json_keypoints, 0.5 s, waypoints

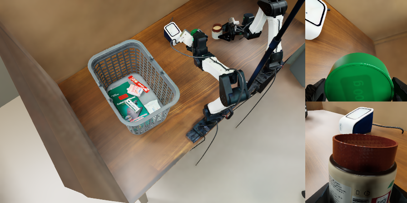R 389 -248 45, 64 76 -12, 77 -64 0, 66. L 360 41 237, 69 -65 -31, -11 -52 85, 67. Camera -178 797 1194, 36 -30 -89, -65 -76 -1
{"right": {"points": [312.8, -339.9, 59.3, 356.1, -220.9, 45.1, 422.1, -275.9, 45.6]}, "left": {"points": [277.4, 118.8, 274.2, 355.7, 18.0, 273.9, 365.2, 63.1, 200.1]}}

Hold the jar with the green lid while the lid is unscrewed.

{"right": {"points": [310.5, -343.8, 49.9, 366.6, -236.0, 37.0, 402.9, -265.0, 36.1]}, "left": {"points": [267.0, 130.0, 248.3, 317.4, 16.2, 267.5, 357.8, 50.3, 212.8]}}
